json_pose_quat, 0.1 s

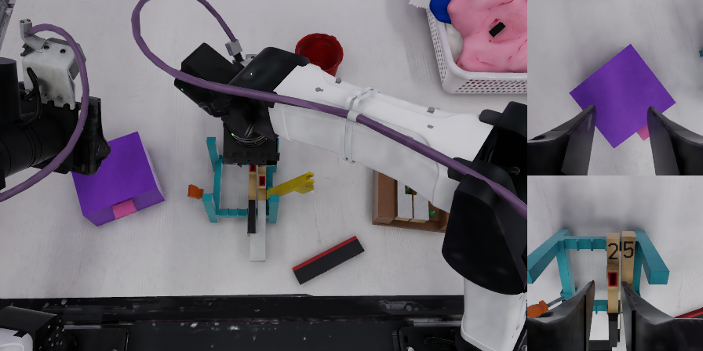R 289 19 99, 38 1 -93, -3 -100 -2, 25. L 279 254 169, 67 -17 -72, -25 -97 0, 50. Camera -3 6 699, 40 -1 -92, -1 -100 1
{"right": {"position": [0.289, 0.019, 0.099], "rotation": [0.007, -0.981, 0.017, -0.192], "gripper": 0.025}, "left": {"position": [0.279, 0.254, 0.169], "rotation": [0.047, 0.920, -0.115, 0.371], "gripper": 0.050}}

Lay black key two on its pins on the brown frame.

{"right": {"position": [0.286, 0.016, 0.077], "rotation": [-0.004, -0.983, 0.011, -0.183], "gripper": 0.026}, "left": {"rotation": [0.046, 0.921, -0.114, 0.371]}}
